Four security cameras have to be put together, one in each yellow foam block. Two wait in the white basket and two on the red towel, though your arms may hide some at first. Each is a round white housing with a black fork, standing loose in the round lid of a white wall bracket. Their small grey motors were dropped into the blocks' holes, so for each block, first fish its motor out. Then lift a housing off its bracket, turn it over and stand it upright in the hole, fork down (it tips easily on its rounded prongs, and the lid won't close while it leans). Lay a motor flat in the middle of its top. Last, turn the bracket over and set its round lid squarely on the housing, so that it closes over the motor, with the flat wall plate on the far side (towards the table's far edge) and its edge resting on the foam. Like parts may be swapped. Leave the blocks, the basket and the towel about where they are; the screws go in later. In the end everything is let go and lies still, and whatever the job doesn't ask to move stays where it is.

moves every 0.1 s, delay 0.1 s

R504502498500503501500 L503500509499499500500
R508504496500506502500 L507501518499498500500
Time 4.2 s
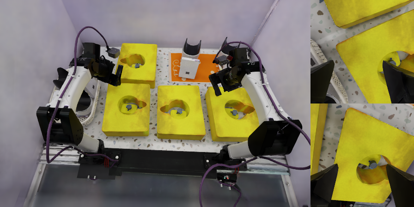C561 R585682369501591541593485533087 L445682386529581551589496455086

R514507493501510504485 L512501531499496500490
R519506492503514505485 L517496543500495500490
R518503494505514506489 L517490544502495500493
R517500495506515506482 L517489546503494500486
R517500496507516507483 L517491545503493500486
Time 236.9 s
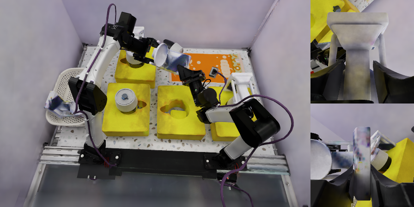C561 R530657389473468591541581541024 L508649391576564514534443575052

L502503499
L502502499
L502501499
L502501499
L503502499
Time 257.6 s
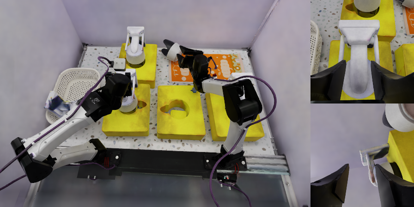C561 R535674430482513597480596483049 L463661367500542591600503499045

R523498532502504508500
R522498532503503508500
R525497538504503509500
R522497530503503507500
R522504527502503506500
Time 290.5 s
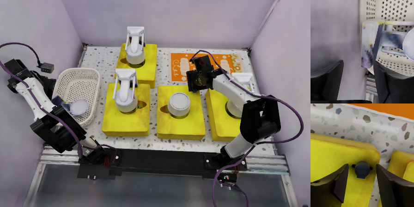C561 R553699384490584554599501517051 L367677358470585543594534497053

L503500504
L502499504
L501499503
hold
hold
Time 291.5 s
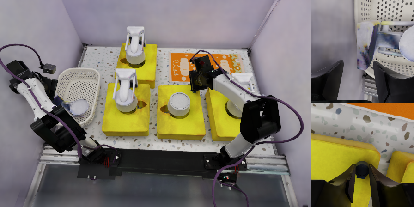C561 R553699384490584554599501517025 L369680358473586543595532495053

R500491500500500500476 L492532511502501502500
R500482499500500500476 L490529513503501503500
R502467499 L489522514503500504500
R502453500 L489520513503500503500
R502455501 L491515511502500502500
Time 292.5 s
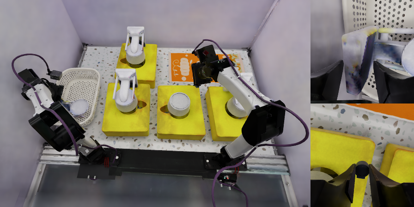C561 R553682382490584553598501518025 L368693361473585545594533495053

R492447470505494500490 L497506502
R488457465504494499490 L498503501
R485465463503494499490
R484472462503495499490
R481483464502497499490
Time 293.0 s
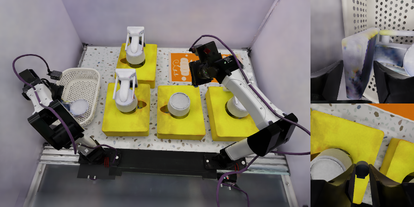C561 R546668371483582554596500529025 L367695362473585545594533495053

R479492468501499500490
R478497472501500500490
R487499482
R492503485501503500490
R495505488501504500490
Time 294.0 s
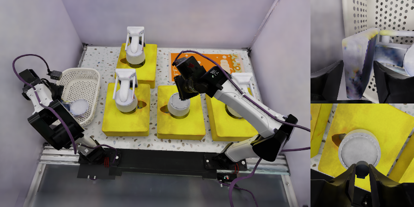C561 R531669355479584550592501538025 L367695362473585545594533495053

R497501496502503501490
R497501496502503501490
R497502496502503501490
R497499499503503501490
R499498501503503501490
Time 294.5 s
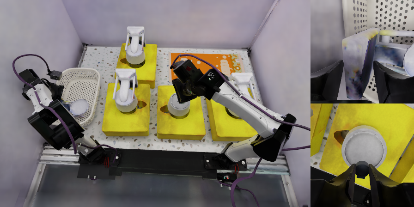C561 R529671352479585548592501539025 L367695362473585545594533495053

R500497503504503501490
R501497504504503501490
R501497504504503501490
R501496503504503501490
R500496503503502501490
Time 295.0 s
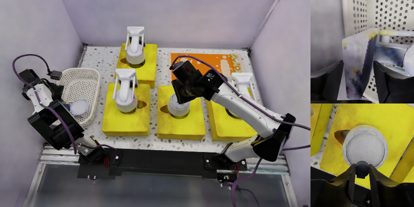C561 R529672352479585548592501538025 L367695362473585545594533495053

R500495502503502501490
R500496502
R501498501
hold
hold
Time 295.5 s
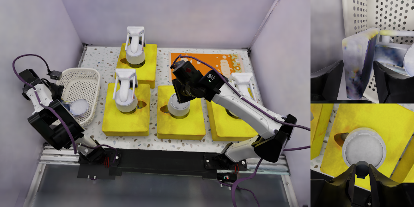C561 R529670353480583552593500536025 L367695362472585545594533495053

hold
hold
R499504507 L503499500500500498489
R497506514 L506498500500500496489
R497514515 L510497500500500493486
R497522514 L512495501501500491494
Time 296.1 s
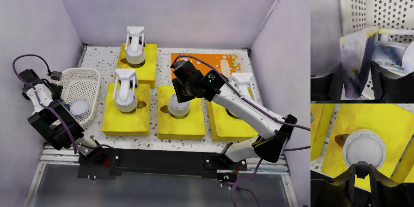C561 R529670354479582553593501536025 L368695361474586543595531495042

R497524510498498499490 L514494502502500490492
R496521507498497499490 L516496502502501489495
R495515506498497500490 L516497501502501489493
R495513505498497500490 L516498501502501489500
R496514503498497499490 L512498501502501491467
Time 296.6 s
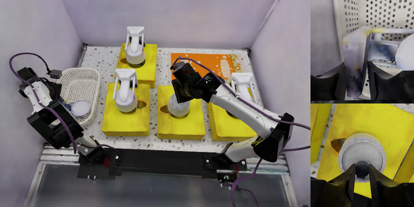C561 R529675356480582553594500535025 L371693361481588543597523495032

R497514503498497499490 L509498502501501493469
R498512502498497499490 L504498502501501496476
R498509502498498499490 L503499502501501497476
R497506502498498499490 L505489502502501498476
R498505502498498499490 L506479501
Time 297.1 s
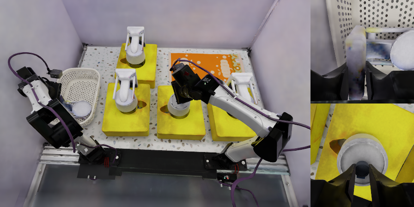C561 R529678356480582553594500535025 L374693361486589543598518495024

R498505502498498499490 L507464502
R498505502498498499490 L506455504503500500490
R498505502498498499490 L507459503
R498504502 L509465500
R499501501 L512471499
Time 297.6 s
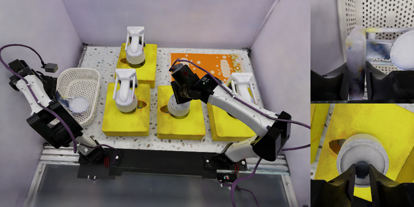C561 R528679357480583552593500536025 L374682361485589543598518496024

L511472499
L509473501
L507479501
L507483501
L506485501
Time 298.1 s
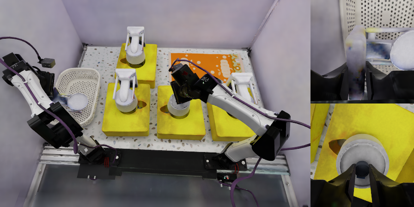C561 R528680357480584551593500537025 L376674360486589543599517496024

L505485502
L504485503
L504485504
L503488504
L502491504
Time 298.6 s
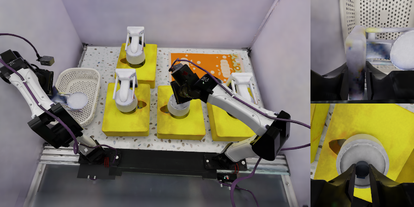C561 R528680357480584551593500537025 L377670360487589543599516496024

L502494503
L501496503
L501495504
L500495504
L500496503
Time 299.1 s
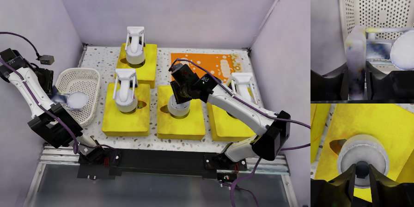C561 R528679357479583551593500537025 L377669360487589543599516496024

L500498502
hold
hold
R500500500500500500514 L503495510502500500490
R500500500500500500510 L507491518504498499490
R500500500500500500509 L512482527508497498490
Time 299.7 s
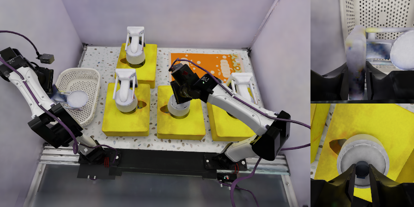C561 R528679357480584551593500537030 L378668362487589544599517496024

L516477531512496497490
L514476528513495497490
R500498499501500501500 L515473529517495496490
R500495499 L514469531520495497490
R500494498502499502500 L511469529520495498490
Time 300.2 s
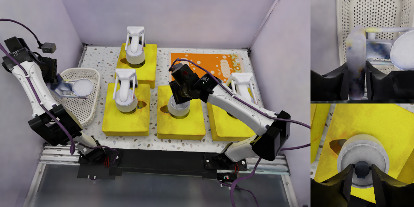C561 R528679357479583551593500537035 L385661371489584553599512500024

R500491497502499503500 L512462532524496498490
R500488496503499503500 L512456535528496499490
R500488496503499504500 L509460530525497500490
R500482494504499505500 L510461534527498499490
R500478493505498506500 L512466536529498498490
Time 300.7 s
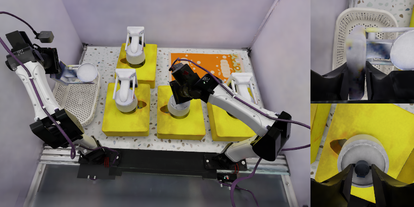C561 R528678357479583552593501537035 L390652381490571570600507507024

R499473490506497508500 L514470540531498496490
R499469488507497508500 L517471542532499494490
R498467488507497510500 L520467541534500494490
R496466489506496511500 L522463539535501494490
R493466498502498514500 L529463531536503493490
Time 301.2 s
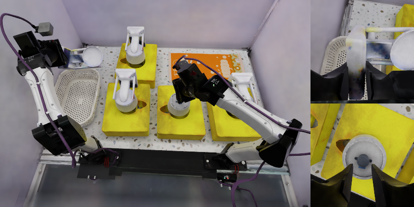C561 R529670355472577557592505538035 L397647393494550587599495510024

R490466506498500516500 L534460526536505493490
R488468516494502519504 L538460517536507492490
R488473522491503519500 L542459511536509492490
R486482524488503519506 L544461503535511492490
R484485522486501518500 L545463497534512492490
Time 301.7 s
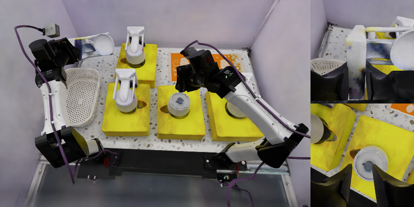C561 R527657361460570559591523535038 L412642399505521598598479499024

R486489513489500515500 L533466496528509495490
R486487513489500515500 L533466492527509495490
R486486514489500516500 L534467489527509494490
R488486513491500514500 L529474488523508495490
R489487516490501515507 L532474484523509494490
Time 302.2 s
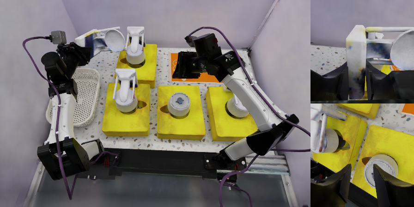C561 R524652371450569553587542527041 L427637397519496598593470480024

R489487515489500516507 L532472481524510493490
R489486513491500514505 L527476482522508494490
R489486516490500515500 L531479479522509493490
R489487514489500515500 L532480476522509492490
R489487513490499515500 L529484477520508493490
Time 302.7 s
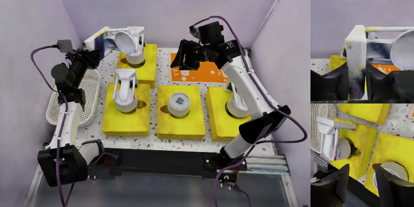C561 R522647379442565549580557519047 L440633392532477592586466462024

R491487514490500515506 L530485475520508492490
R490487512490499515506 L528485474521508491490
R490485512491499515500 L527488474520507490490
R489485511491499515500 L530490478518507490490
R490485510490499515500 L531491483517505490490
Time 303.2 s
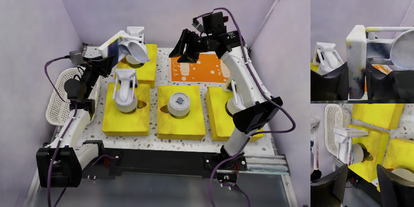C561 R520643387433559545570570511053 L456634384544461581574465443024

R489484510490499515500 L533494488515504490490
R487481511488498517500 L531503495511502491490
R485480509487498518500 L525506500509499492490
R486483505489497515500 L512502501508495494490
R483483499488497515500 L505502501508493495490
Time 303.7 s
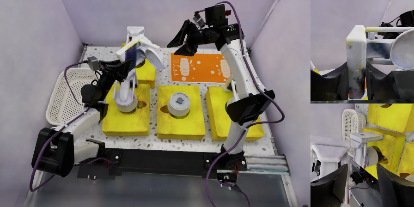C561 R517637395425551541558582503053 L474637381552452571562464430024

R481481496488496514500 L500500499507492496490
R483482495490497512500 L497499498507493496490
R482485493491496511500 L494500498505493497490
R483490490491496509500 L489498497505493498490
R483490490492496508500 L489498497504493498490
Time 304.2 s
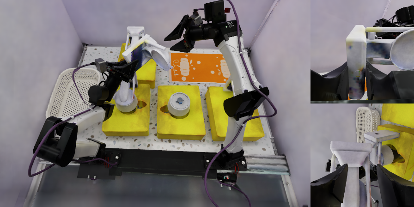C561 R513632396419545537547588494053 L479638382550449570561464430024

R483490491494495507500 L490499497504494498490
R483491490496495506500 L490499496504495498490
R484493489496495505500 L491498496504496498490
R485494489495495505500 L494497497503497499490
R485492489495495505500 L496496499502498499490
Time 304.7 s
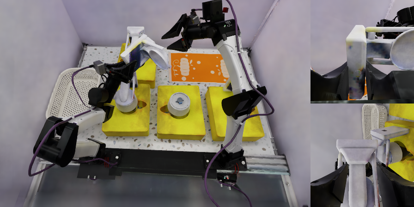C561 R510630395416542534542590490053 L477638381547447571564465431024

R487493490496495505500 L498498500
R489496491496496504500
R491499491497496503500
R492499492498496502500
R492500492498496502500
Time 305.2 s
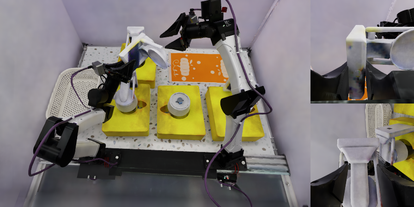C561 R508628395415541533539591488053 L476637381545445570565466432024

R492500492498496502500
R493500493499496502500
R495500496499497501500
R498501499
hold
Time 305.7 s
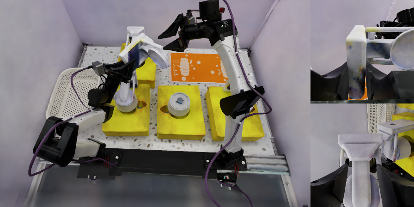C561 R506628393413540529538592488053 L476637381545445570565466432024

hold
hold
hold
hold
hold
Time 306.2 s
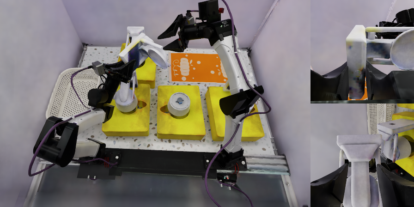C561 R506628393413540529538592488053 L476637381545445570565466432024

hold
hold
hold
hold
hold
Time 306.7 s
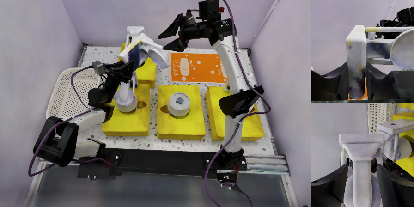C561 R506628393413540529538592488053 L476637382545446571565466432024

hold
R496499496500501501500
R492498492
R488499487
R486492482503502502500
R487485478506502502500
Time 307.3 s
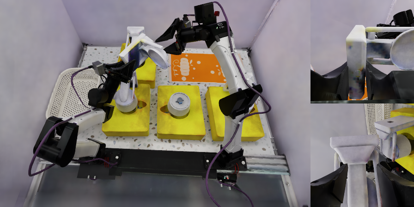C561 R503633392413542525539591483053 L476637382545446571565465432024

R489480479508503503500
R492480486508503503500
R492485487507503503500
R490489486505501502500 L500502501
R491491485504500502500 L500502501
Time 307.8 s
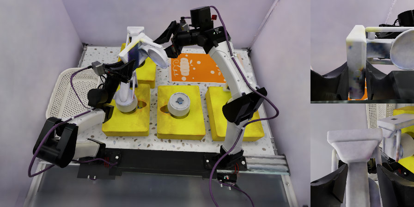C561 R500631388414541530538591484053 L476637381545445570565466432024

R490490482504499502500
R488491479503498502500 L501501501
R488491478503497502500 L502501501
R489494477502496502500 L502501501
R491497477502495502500 L502501500
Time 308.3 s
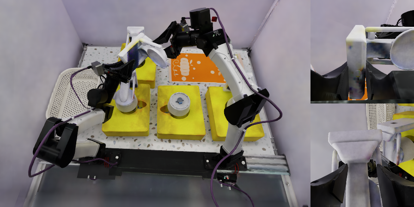C561 R499631388415541534538591484053 L475637381544445571565466432024

R492498477502494502500 L502501500
R491498477501494501500 L502501500
R491497477501493501500 L502501501
R491497477500493501500 L501501501
R491497477500493501500 L501501501
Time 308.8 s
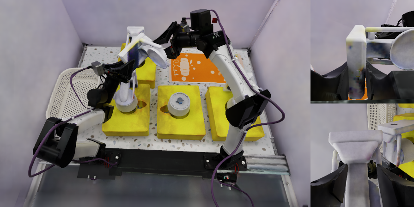C561 R499632388415540536537592485053 L475637381545445571565466432024

R491497477500493501500
R491497478500494501500
R491497479500494501500
R490498480499493501500
R490498480499493501500 L500502502
